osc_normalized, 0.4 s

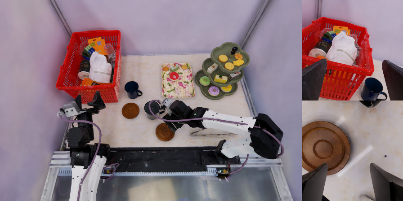R 180 -65 78, 38 42 -82, 74 -67 0, 66. L 206 323 345, 94 15 31, 7 -97 25, 86. Camera -170 27 954, 49 3 -87, 0 -100 -4

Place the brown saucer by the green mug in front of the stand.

[0.004, 0.007, -0.002, 0.006, -0.004, 0.001, -0.45, 0.000, 0.000, 0.000, 0.000, 0.000, 0.000, -1.00]
